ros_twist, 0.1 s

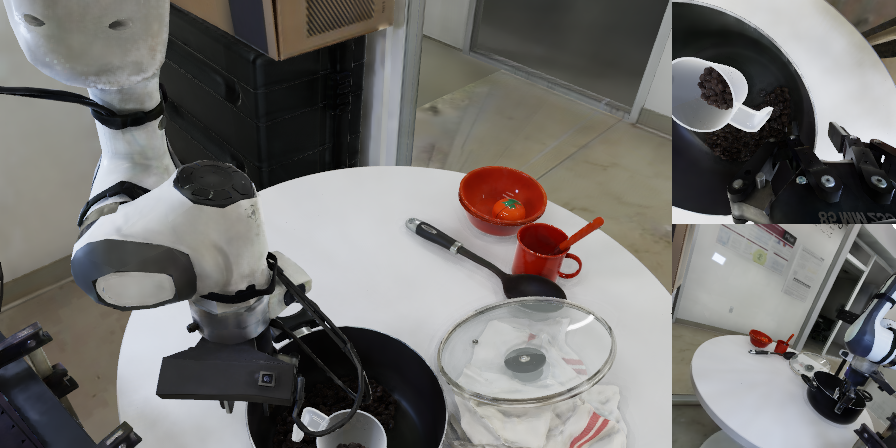R 354 -121 88, 0 0 -100, -62 79 0, 43. Camera 105 -497 737, 57 52 -63, 67 -74 0

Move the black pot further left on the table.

twist: {linear: {x: -0.001, y: -0.005, z: -0.013}, angular: {x: 0.00, y: 0.00, z: 0.00}}
gripper: {position: 0.004}
